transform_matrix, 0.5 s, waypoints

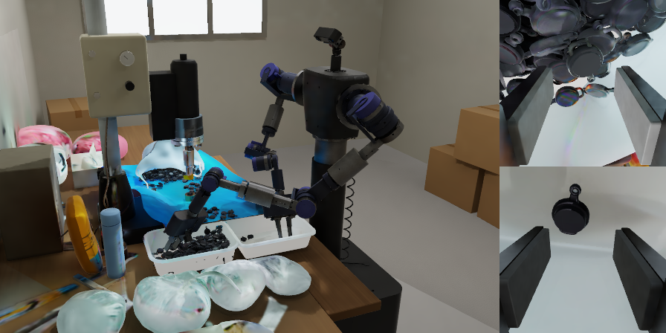R 250 209 40, 5 49 -87, -99 -7 -9, 36. L 703 175 65, 44 -26 -86, 81 53 25, 36. Camera 935 1678 930, -32 -88 -34, -94 34 0
right matrix: 0.102 -0.994 0.047 0.250 -0.868 -0.066 0.493 0.209 -0.487 -0.091 -0.869 0.040; gripper: 0.036
left matrix: -0.395 0.807 0.439 0.703 0.805 0.534 -0.259 0.175 -0.443 0.251 -0.861 0.065; gripper: 0.036

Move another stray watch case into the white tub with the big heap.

right matrix: 0.105 -0.993 0.051 0.254 -0.867 -0.067 0.493 0.206 -0.487 -0.096 -0.868 0.136; gripper: 0.035
left matrix: -0.393 0.809 0.436 0.702 0.809 0.530 -0.254 0.176 -0.437 0.253 -0.863 0.136; gripper: 0.034
